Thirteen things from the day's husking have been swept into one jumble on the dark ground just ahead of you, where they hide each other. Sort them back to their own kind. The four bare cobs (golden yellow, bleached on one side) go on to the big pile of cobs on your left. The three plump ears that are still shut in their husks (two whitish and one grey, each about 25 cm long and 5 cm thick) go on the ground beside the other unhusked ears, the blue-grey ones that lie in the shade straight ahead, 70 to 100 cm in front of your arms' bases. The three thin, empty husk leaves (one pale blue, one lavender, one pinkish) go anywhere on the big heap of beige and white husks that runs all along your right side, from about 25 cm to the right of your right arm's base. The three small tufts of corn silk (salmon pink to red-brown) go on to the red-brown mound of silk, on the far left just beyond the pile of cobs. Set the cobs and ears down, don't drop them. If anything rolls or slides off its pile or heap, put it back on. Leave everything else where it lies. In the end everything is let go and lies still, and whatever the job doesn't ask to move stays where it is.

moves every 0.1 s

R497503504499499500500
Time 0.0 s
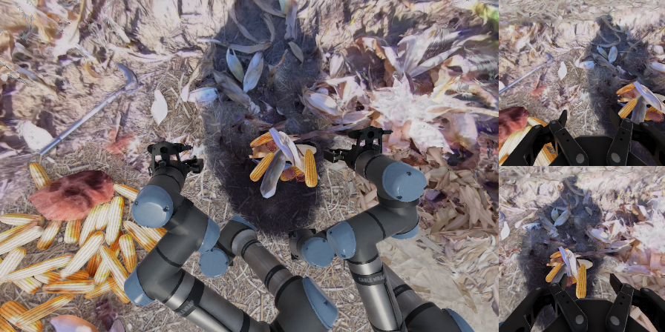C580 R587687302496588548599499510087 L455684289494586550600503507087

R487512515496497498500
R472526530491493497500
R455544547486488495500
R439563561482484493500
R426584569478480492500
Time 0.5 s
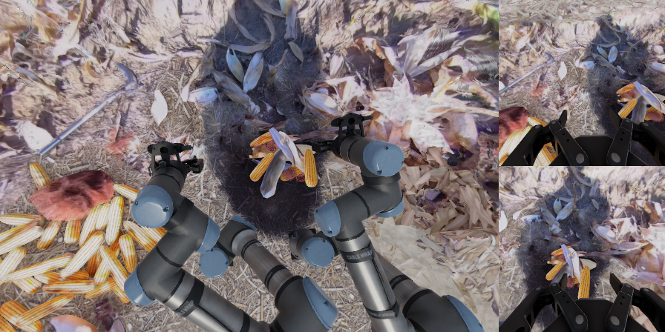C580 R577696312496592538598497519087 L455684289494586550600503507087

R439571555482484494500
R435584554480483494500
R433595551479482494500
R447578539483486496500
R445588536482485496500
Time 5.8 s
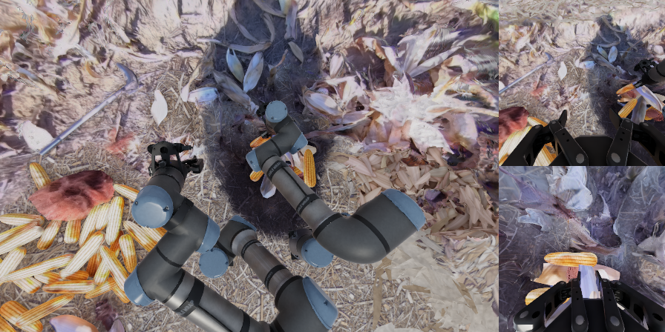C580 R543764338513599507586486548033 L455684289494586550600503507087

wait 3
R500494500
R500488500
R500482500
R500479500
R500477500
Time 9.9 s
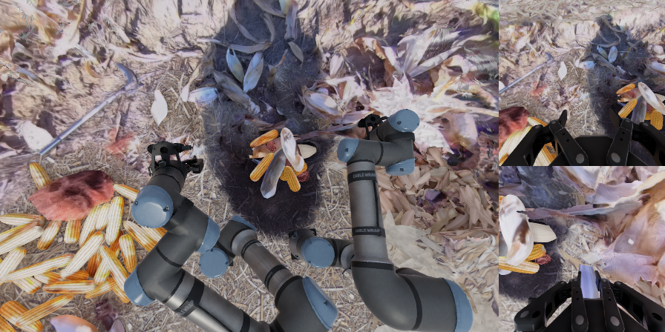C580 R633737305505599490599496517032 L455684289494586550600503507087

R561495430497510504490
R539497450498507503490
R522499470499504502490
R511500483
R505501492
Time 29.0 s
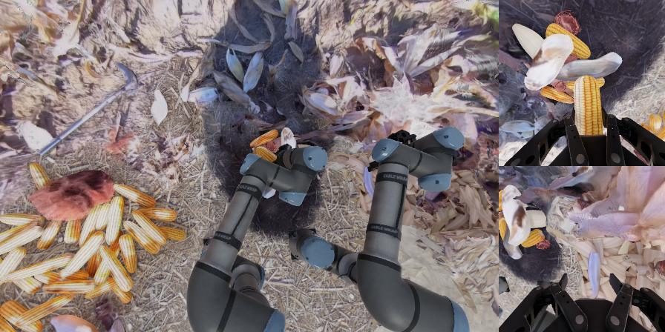C580 R648734290487598485599514508087 L532742301470594515454499411052

L382512536495465491490
L375512529496463490490
L402510519497472492490
L398509513498471491490
L392509506499469491490
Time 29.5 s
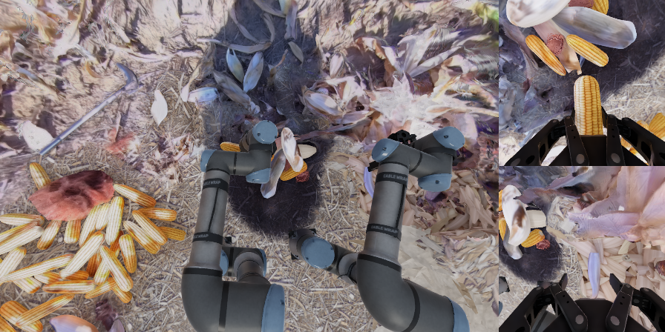C580 R648734290487598485599514508087 L499745310476597502486499401052

L379510500499465489490
L368510492500461488490
L396508491500469491490
L393508483501467490490
L391508474502466490490
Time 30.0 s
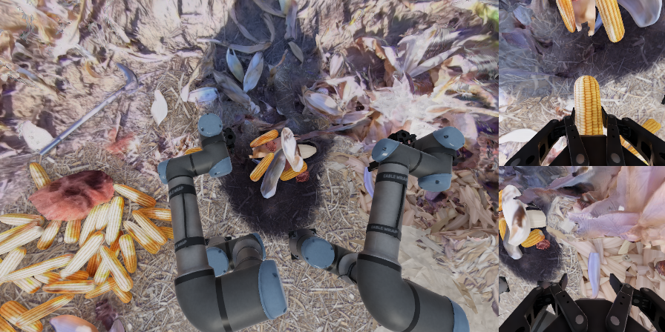C580 R648734290487598485599514508087 L464747309487599495521498402052

L381508464504462489490
L405507468503469492490
L402506460504467491490
L401506451505465491490
L393506440507461491490
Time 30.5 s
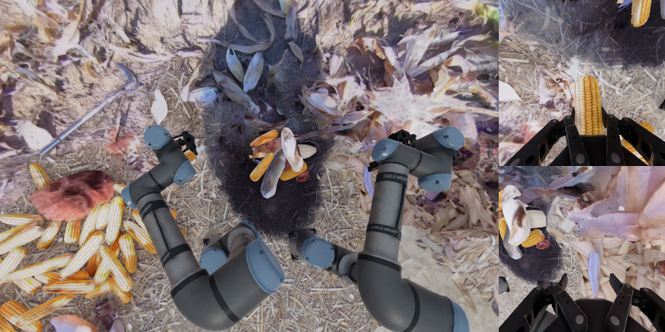C580 R648734290487598485599514508087 L432749298498600497554498416052

L389506428508458491490
L415505441507467493490
L418504434507467493490
L422503427508466494490
L420503416509463494490
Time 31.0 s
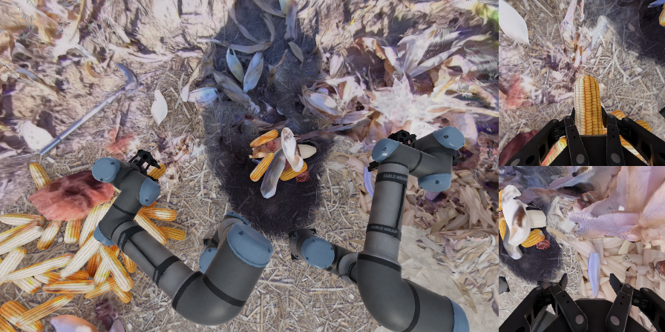C580 R648734290487598485599514508087 L404750278505600505581499442052

L421503406510460495490
L425502400511459495490
L432502396512459496490
L440501395512461497490
L448501395511462499490
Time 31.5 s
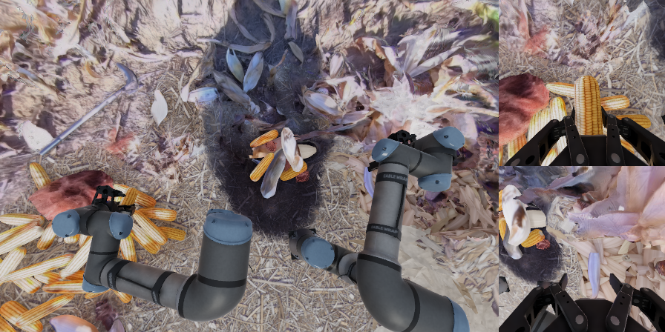C580 R648734290487598485599514508087 L382750248505598519598499480052

L457500397511464500490
L464500401510465500490
L471499405510467501490
L478499411509470501490
L483499417508472502490
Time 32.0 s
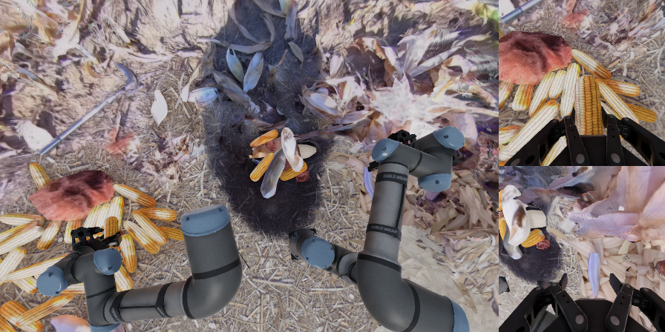C580 R648734290487598485599514508087 L371750219496596529599500515052

L488499425507475502490
L492499433506478502490
L495499442505481502490
L497499452505484502490
L499499462504487501490
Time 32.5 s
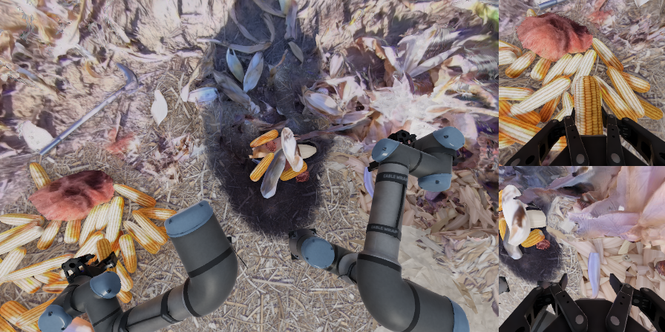C580 R648734290487598485599514508087 L368750199487594533593500537052

L500500473503491501490
L500500484502494501490
L501501491501497500490
L501501496
hold
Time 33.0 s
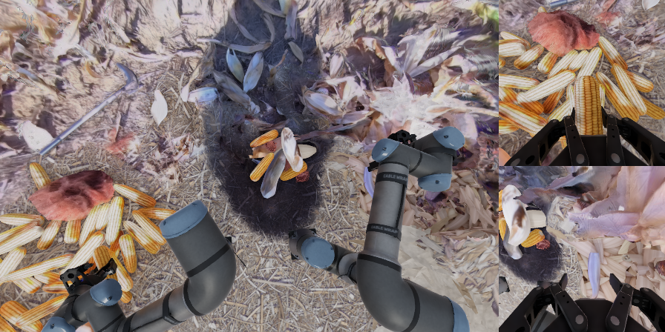C580 R648734290487598485599514508087 L368749193484593533590500543052

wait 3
L500507501
L500512501
L500518501
L500521501
L500523501
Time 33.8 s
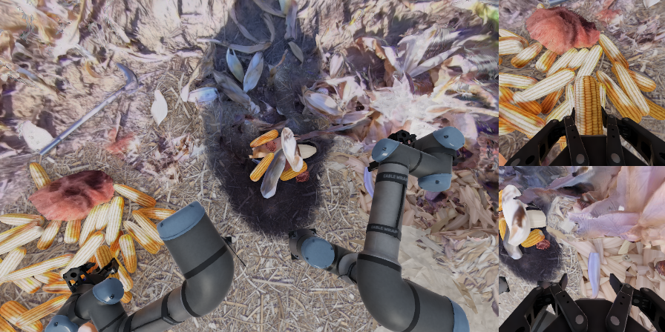C580 R648734290487598485599514508087 L368753193484593534590500543052

L499520500
L499520500
L499521500
L500522501
L500524501
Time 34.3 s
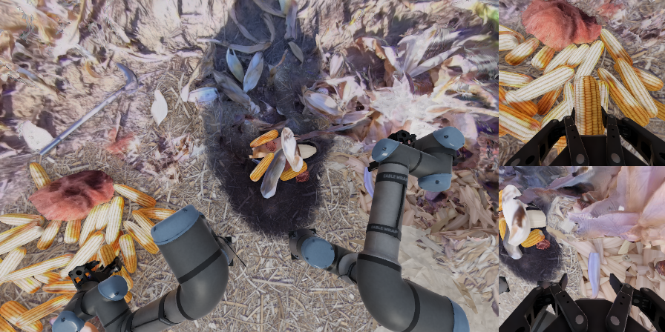C580 R648734290487598485599514508087 L368759193484593534590500543052

L500524501
L500520501
L500516501
L500513500
L499511500
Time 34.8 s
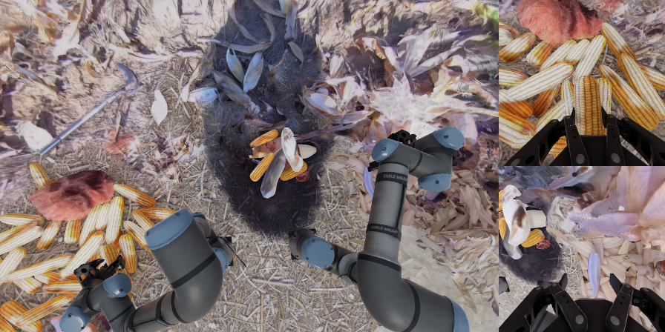C580 R648734290487598485599514508087 L368765193484593534590500543052

L499510500
L499509500
L500509501
L500506501500500500522
L500504501500500500522
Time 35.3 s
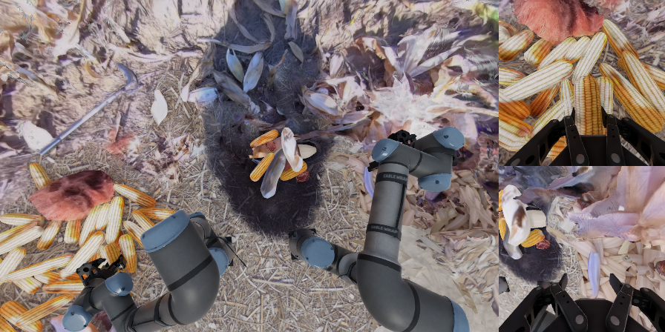C580 R648734290487598485599514508087 L368768193485593534590500543052

L500502501500500500522
L499501500500500500522
L500501500500500500517
hold
hold
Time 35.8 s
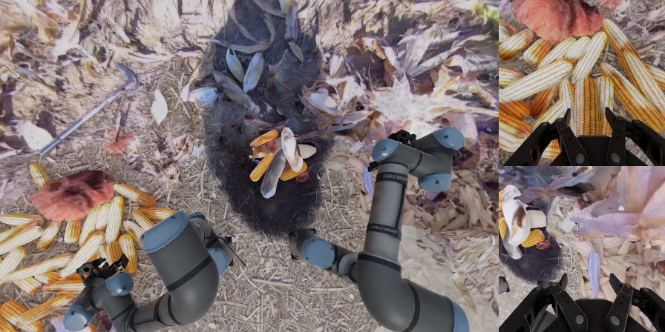C580 R648734290487598485599514508087 L368768194485593534590500543073

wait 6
L501494498
L501489496
L502483494
L502479492
L503477491
L503477491
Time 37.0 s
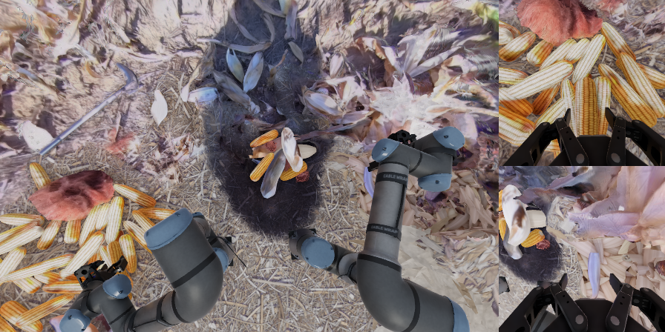C580 R648734290487598485599514508087 L369764192485593534590499543073

L502476494
L500476497
L499475500
L498475502
L498475503
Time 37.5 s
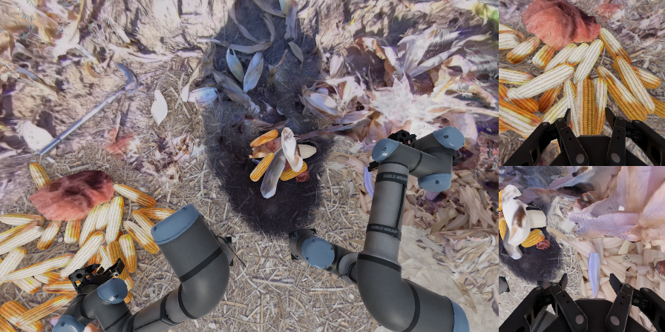C580 R648734290487598485599514508087 L369757191485593534590499543073

L498478503
L498478504
L498478504
L497477504
L497476504
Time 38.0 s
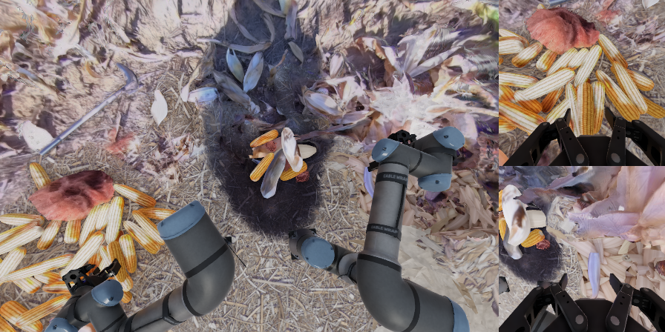C580 R648734290487598485599514508087 L369751193485593534590499543073

L497475504
L498478504
L498484503
L499489502
L499494501
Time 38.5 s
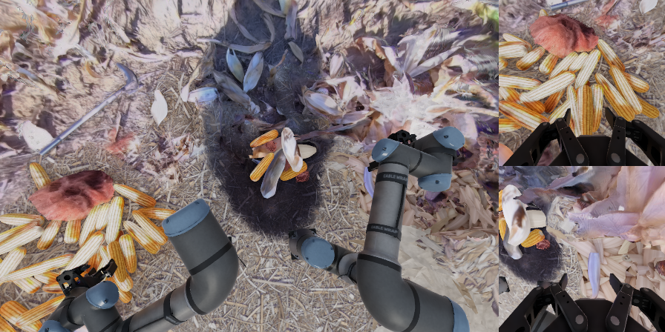C580 R648734290487598485599514508087 L368745193485593534590499543073

L499496500
L499498500
L499498500
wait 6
L500501503
L500502511500502500500
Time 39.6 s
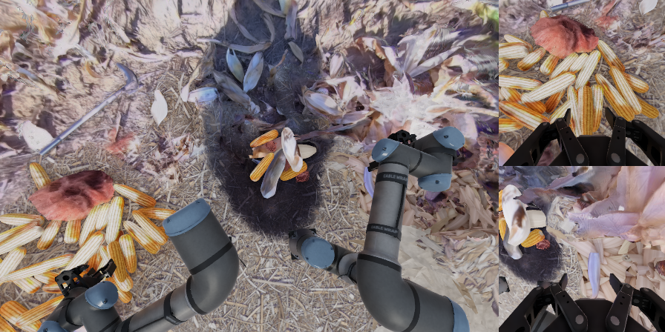C580 R648734290487598485599514508087 L368744194484593534590500543073

L500503523500503499500
L502505538500506499500
L504507555500508498500
L508509572500511497500
L514511587500513496500
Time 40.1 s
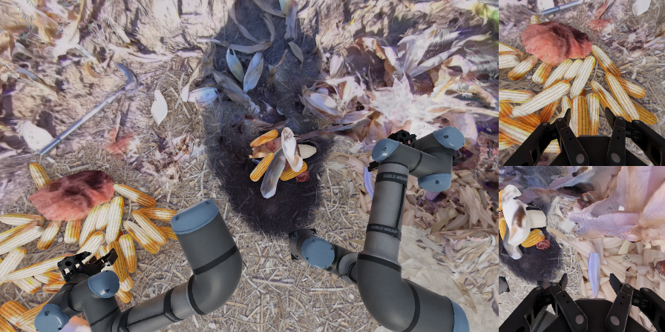C580 R648734290487598485599514508087 L368745206488593535593499537073

L521513601499516496500
L531514613499518495500
L543516622498520495500
L537513595499515496500
L548513599498516496500
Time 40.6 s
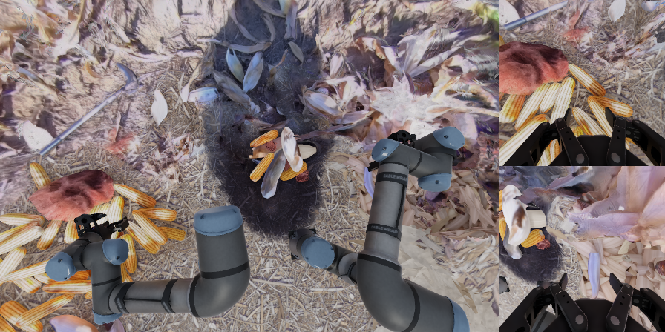C580 R648734290487598485599514508087 L377749239498594535598495520073

L560514603498518496500
L577516612497520496500
L566513589498517496500
L580514591497518496500
L594515590497519496500
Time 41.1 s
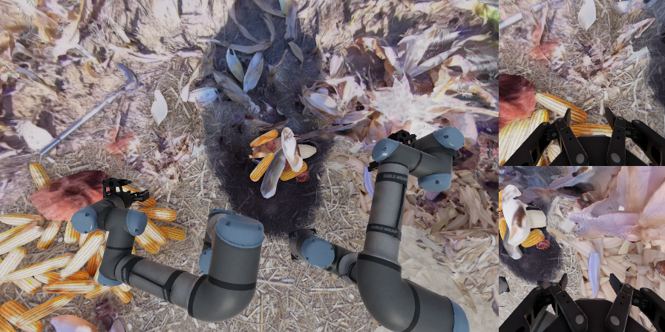C580 R648734290487598485599514508087 L396753268508594532600491502073

L578512570497516497500
L594514572497518497500
L609515569497519498500
L590512553497515498500
L606513552497517498500
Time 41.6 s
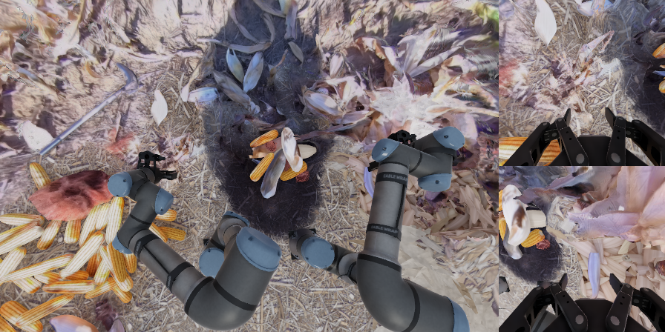C580 R648734290487598485599514508087 L424756291516595527598488484073

L618514546496519498500
L596512534497515499500
L610513530496517499500
L619514522496518499500
L632515515496520499500
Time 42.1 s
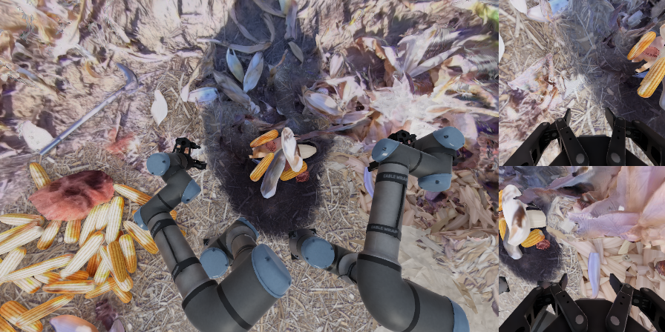C580 R648734290487598485599514508087 L456760302522595521593486467073

L606512508497516499500
L608512500497516500500
L607512492497516500500
L611512485497516500500
L610512479497516500500
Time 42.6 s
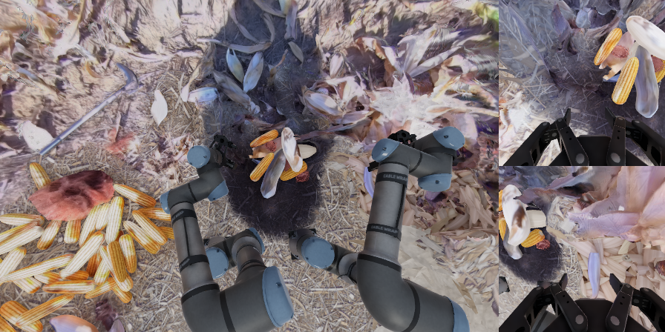C580 R648734290487598485599514508087 L490763303525596514586484452073

L603511474497515500500
L591510472497514501500
L577509473497512501500
L560508476498510501500
L543506481498507500500
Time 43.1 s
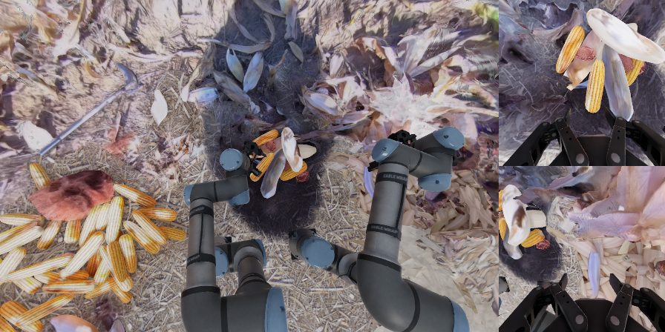C580 R648734290487598485599514508087 L517765296526596508579483441073

L527504487499504500500
L515503492
L507502495
L503502497
L501502498
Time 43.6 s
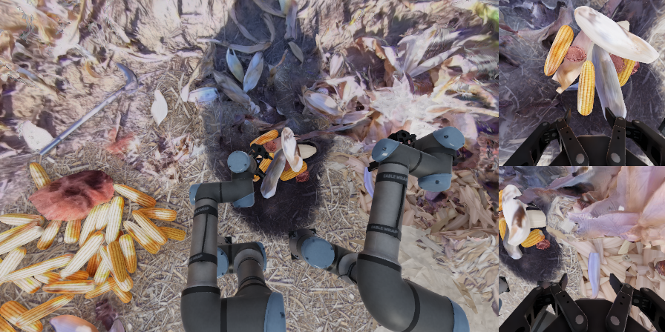C580 R648734290487598485599514508087 L522766293527596506577483439073

hold
hold
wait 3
L500505502499500498491
L501511502498501497491
L502517503497501495491
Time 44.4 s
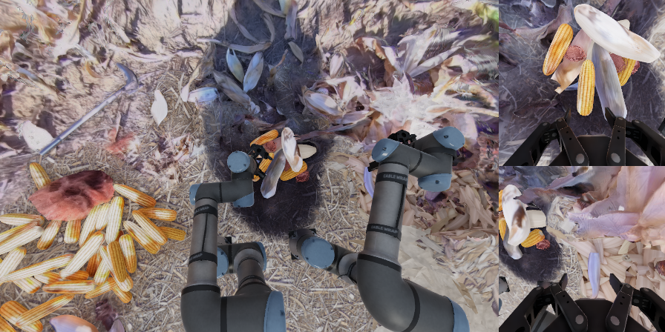C580 R648734290487598485599514508087 L522768293528596505577481439069

L503521503496501494490
L504523503496501493500
L504524504496501493500
L504522503496501493500
L505522503497501494500
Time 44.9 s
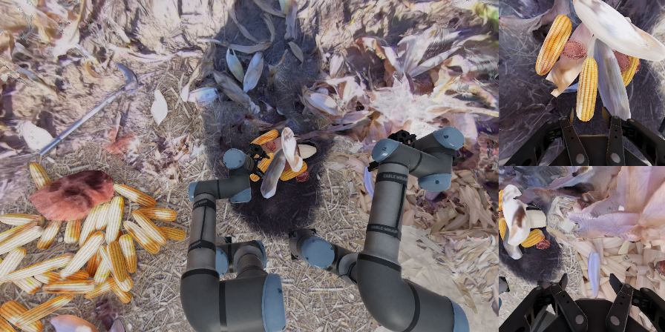C580 R648734290487598485599514508087 L523774294534594501575474439063

L506522502498500496500
L507522501
L508523500
L509523500
L509521500
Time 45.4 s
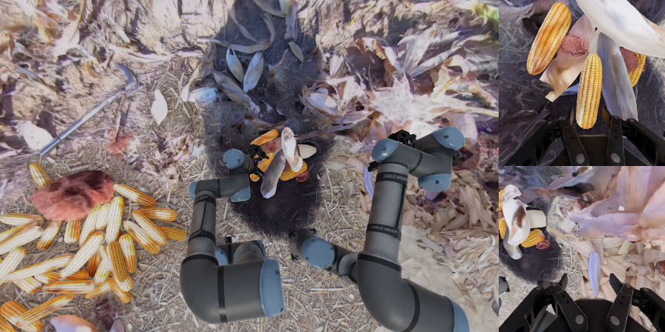C580 R648734290487598485599514508087 L525781294536593500574471439063

L508517500
L506513500
L505510500
L504508500
L504507500
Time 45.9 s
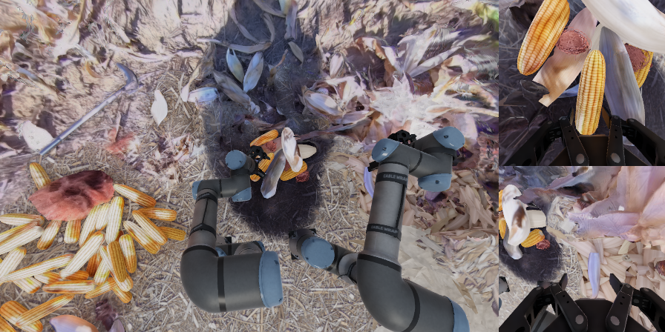C580 R648734290487598485599514508087 L527785294536593500574471439063

L503506500
L503506500
L503506500
L502504500
L502502499
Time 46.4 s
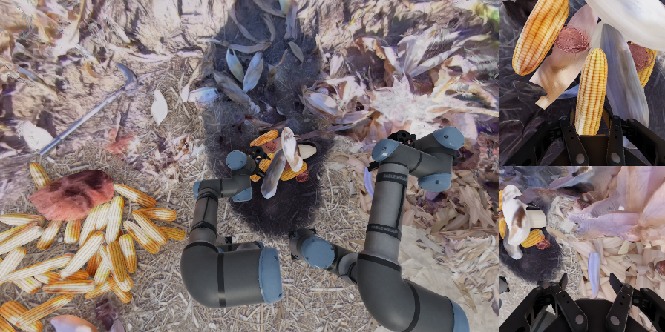C580 R648734290487598485599514508087 L527787295536593500574471439063

L501500499
hold
L500498500
L500497500
L499497500500500500491
L499496500500500500491
L499496501500500500460
